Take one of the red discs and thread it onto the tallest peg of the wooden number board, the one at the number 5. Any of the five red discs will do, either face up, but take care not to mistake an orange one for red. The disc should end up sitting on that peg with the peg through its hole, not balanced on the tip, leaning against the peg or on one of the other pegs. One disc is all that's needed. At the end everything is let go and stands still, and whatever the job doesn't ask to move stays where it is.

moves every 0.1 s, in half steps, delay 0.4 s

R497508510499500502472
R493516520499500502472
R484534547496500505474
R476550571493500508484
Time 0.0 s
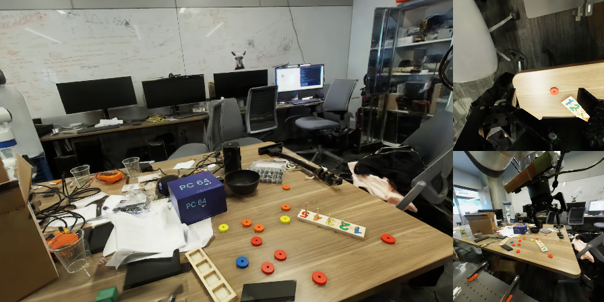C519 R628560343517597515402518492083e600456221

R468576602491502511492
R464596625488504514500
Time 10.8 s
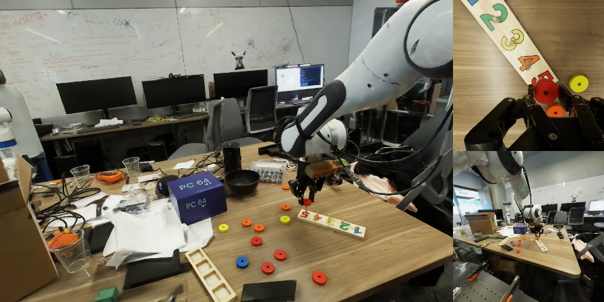C519 R562617425500600500404500471035e582494323

hold
R500502497
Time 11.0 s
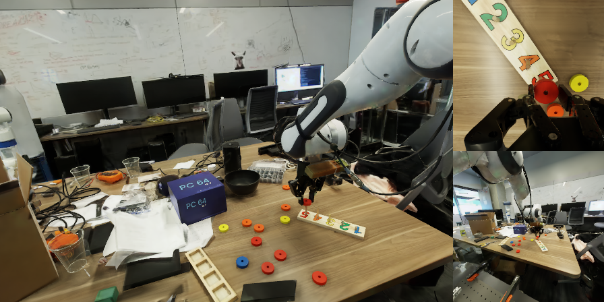C519 R562617425500600500404500471035e582494323

R500504497
R500506497
R500506497
R501506498
R500506500
R500504500
R500504503
R500504503
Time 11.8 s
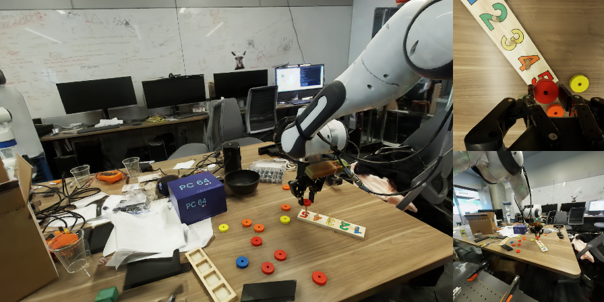C519 R562618425500600500404500471035e582494323

R499504504
R499504504
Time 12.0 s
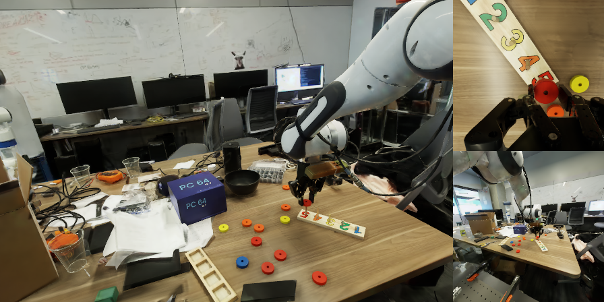C519 R562618425500600500404500471035e582494323

R499502504
R499502504
R499504504
R500504503
R500504503
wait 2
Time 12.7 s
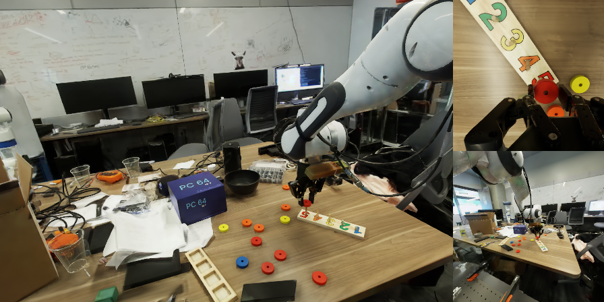C519 R562619425500600500404500471035e582494323

hold
hold
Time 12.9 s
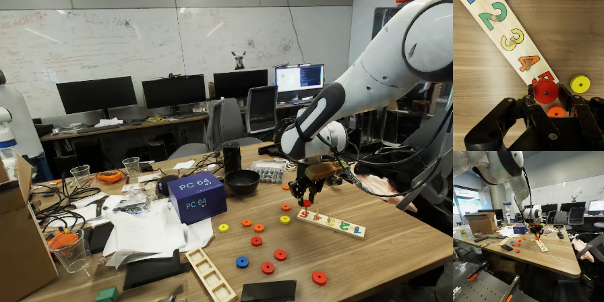C519 R562619425500600500404500471035e582495323

R500506500
R500510500
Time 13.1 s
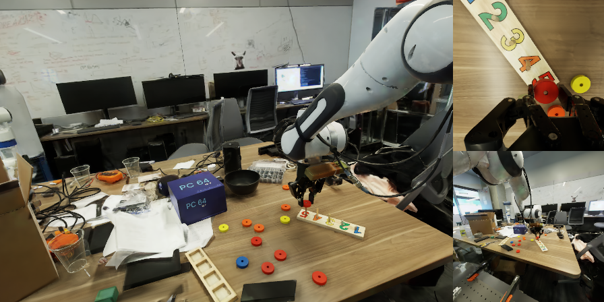C519 R562619426500600500404500471035e582495323

R498522499
R498532499
R500538500
R500542500
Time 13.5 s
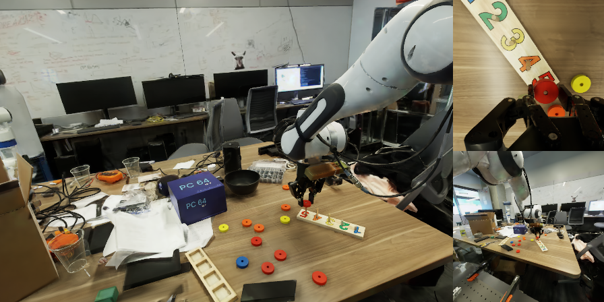C519 R562619426500600500404500471035e582495323

R502538501
R500534503
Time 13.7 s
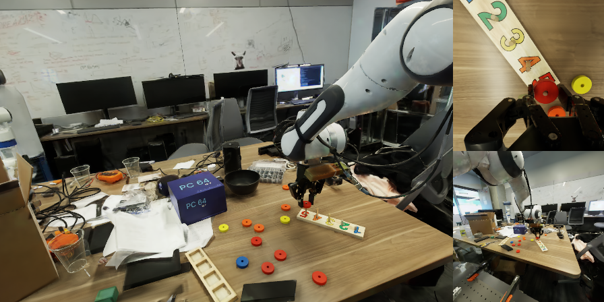C519 R562621426500600500404500471035e582496324

R500526503
R500520503
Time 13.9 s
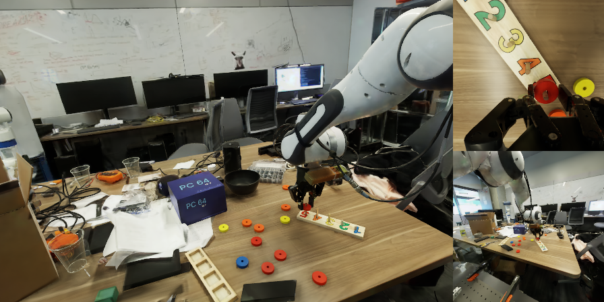C519 R562624425500600500404500471035e582497325

R499512502
R499508502
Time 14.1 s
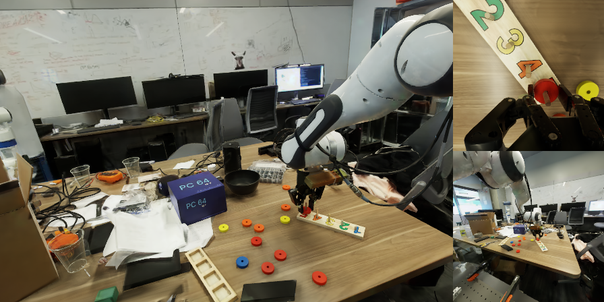C519 R562627425500600500404500471035e582499325

R500506500
R500506500
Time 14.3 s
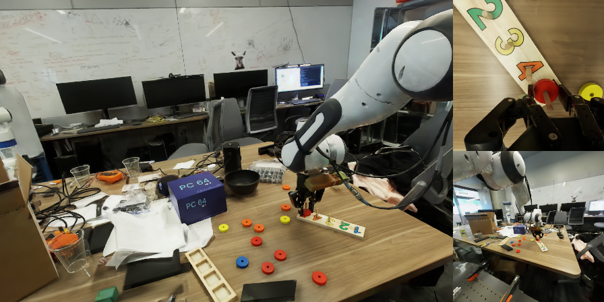C519 R562629425500600500404500471035e582500326

R500506500
R500506500
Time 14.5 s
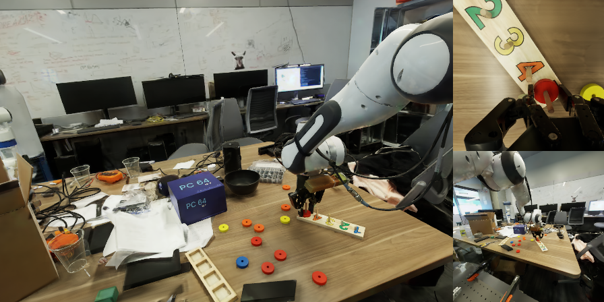C519 R562630425500600500404500471035e582501326

R500506500
R501506498
R501506498
R501504498
R501504498
R501504498
R501504498
R501504498
R501504498500498500520
R501504498500498500520
R501504498500498500520
R500502500500500500514
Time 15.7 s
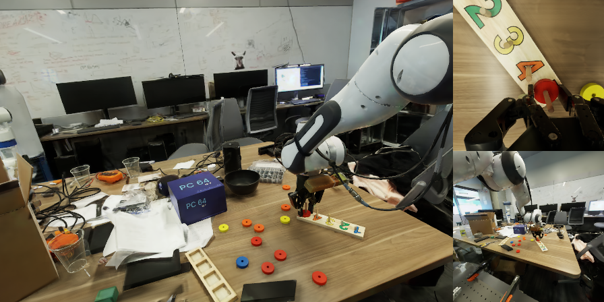C519 R562630426500600500404500471035e582501326

R498498499500500500506
R497494500
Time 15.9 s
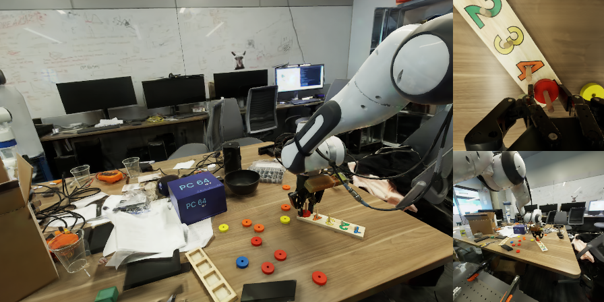C519 R562630426500600500404500471038e582501326

R497494500
R498494499
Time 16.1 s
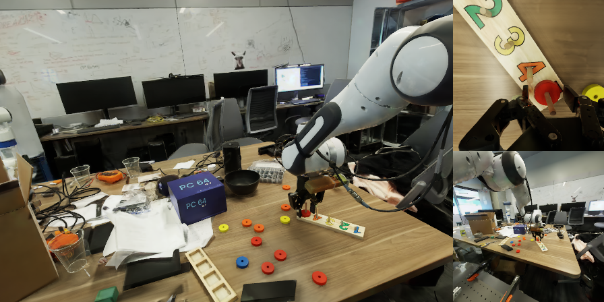C519 R562631426500600500404500471052e582502326

R498494499
R500496500
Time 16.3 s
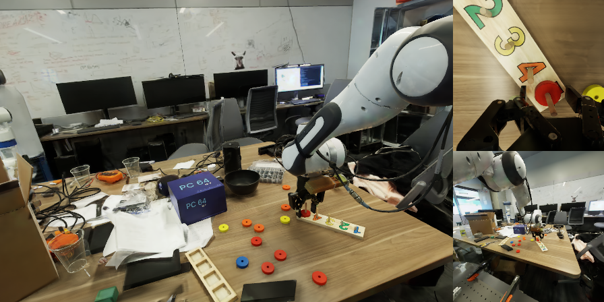C519 R562631426500600500404500471055e582502327

R500496500
R500494500
R501486498
R500476497
R501448493
R502424489
R504398480497500500528
R507382467496500499528
R508386460494500498526
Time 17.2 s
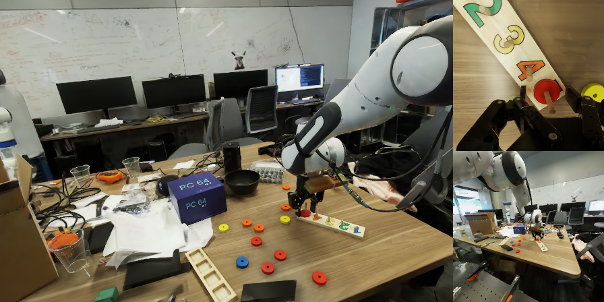C519 R562630426499600501404500471055e582502326

R509398455494500498517
R509426455494500498509
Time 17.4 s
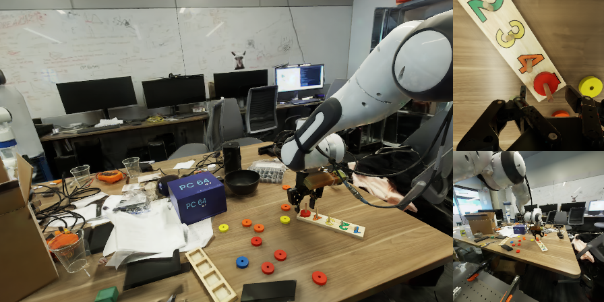C519 R562626428499600502404500471056e582499326

R511450457494500498500
R510474461494500498500
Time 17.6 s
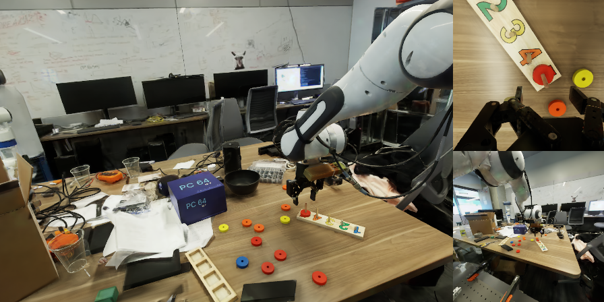C519 R561618428499600503404500471070e582495324

R509486465494500498500
R509492468494500498500
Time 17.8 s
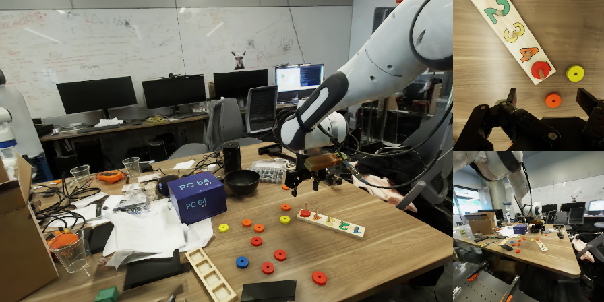C519 R561610428499600503404499471082e583491321

R506492471494500498500
R507492474494500498500
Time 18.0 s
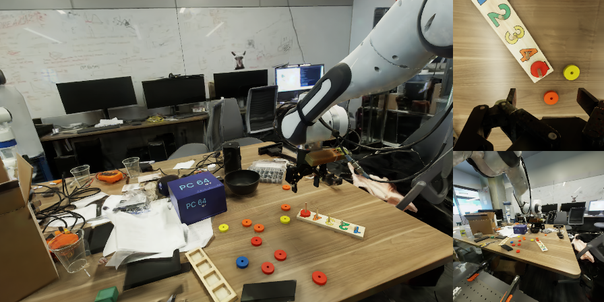C519 R562607427499600503404499471083e583488320

R507490474
R505490478
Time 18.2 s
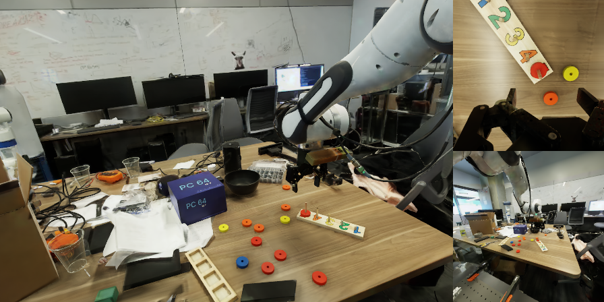C519 R562606426499600502404499471083e583487319

R503490484
R502494491
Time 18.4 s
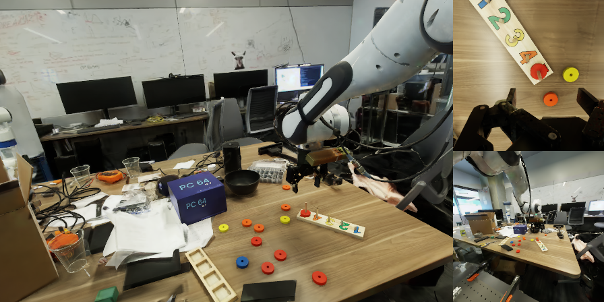C519 R562607426499600502404499471083e583487319

R501498496
hold
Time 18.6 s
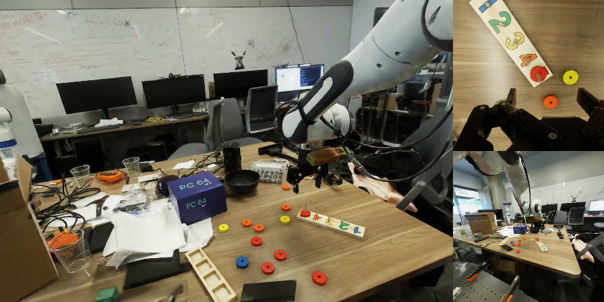C519 R562606424499600500404499470083e583487319

R500504503
R502504504
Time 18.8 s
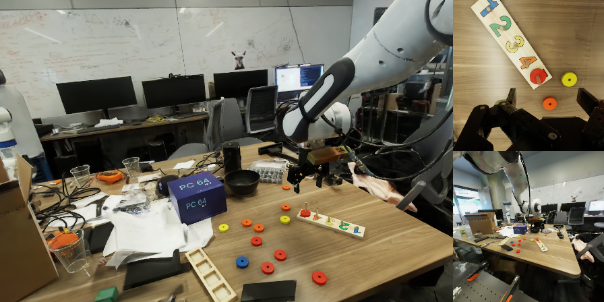C519 R563605423499600500405499470083e584485318

R500502506
R500502506
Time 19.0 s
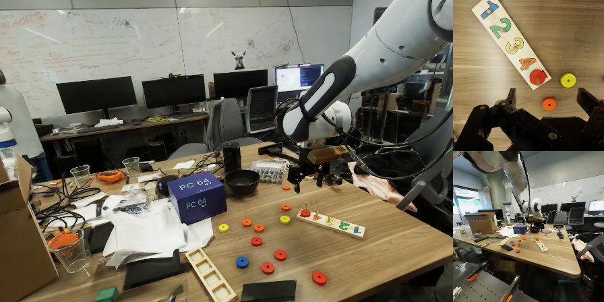C519 R563605422500600499405499470083e584485318

R500502506
R500502506
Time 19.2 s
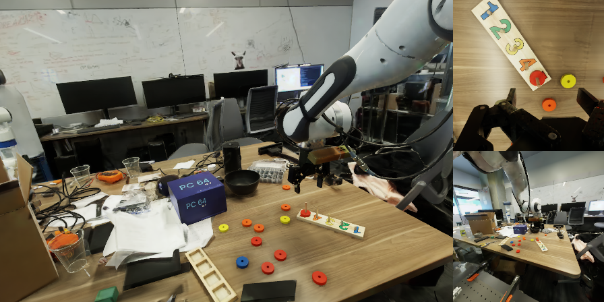C519 R563605422500600499405499470083e584485318

R499502504
R499502504
R499502504
R499502504
R499502504
R499502504
R499502504
R499502504
R499502504
R499502504
R499502504
R499502504
R500504503
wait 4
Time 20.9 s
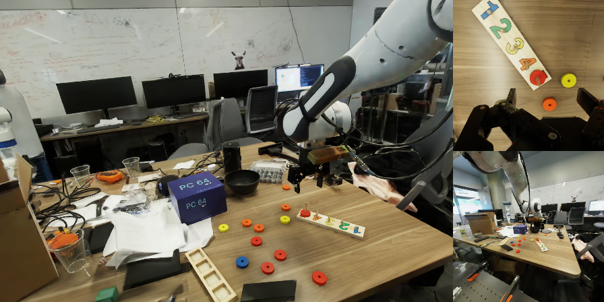C519 R563605422500600499404500471083e584485318

hold
hold
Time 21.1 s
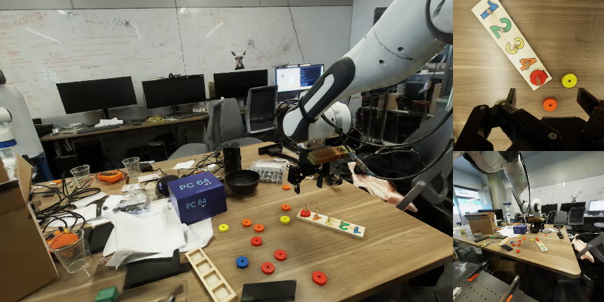C519 R563605422500600499404500471083e584485318

done
